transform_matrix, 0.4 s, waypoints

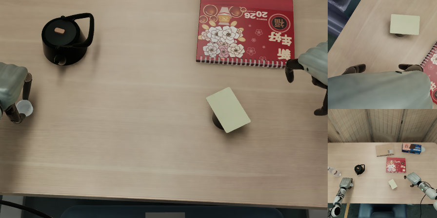R 374 -252 110, -16 27 -95, 85 52 0, 68, tips -15 80 134, -24 137 147, -29 68 88, -42 76 75, -56 79 64. L 374 281 31, -1 -9 -100, 100 -7 0, 29, tips -14 92 120, 3 119 145, 13 72 90, 29 79 81, 45 83 69. Camera -1 4 847, 42 0 -91, 2 -100 1
right matrix: -0.497 0.853 -0.162 0.374 0.809 0.523 0.269 -0.252 0.314 0.002 -0.949 0.110; gripper: 0.068; thumb: -0.015 0.080 0.134; index: -0.024 0.137 0.147; middle: -0.029 0.068 0.088; ring: -0.042 0.076 0.075; little: -0.056 0.079 0.064
left matrix: 0.067 0.998 -0.011 0.374 0.994 -0.068 -0.088 0.281 -0.089 -0.005 -0.996 0.031; gripper: 0.029; thumb: -0.014 0.092 0.120; index: 0.003 0.119 0.145; middle: 0.013 0.072 0.090; ring: 0.029 0.079 0.081; little: 0.045 0.083 0.069

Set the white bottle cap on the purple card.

right matrix: -0.496 0.853 -0.163 0.374 0.809 0.522 0.270 -0.252 0.315 0.002 -0.949 0.110; gripper: 0.075
left matrix: 0.379 0.925 -0.026 0.375 0.922 -0.380 -0.080 0.140 -0.084 0.006 -0.996 0.088; gripper: 0.014
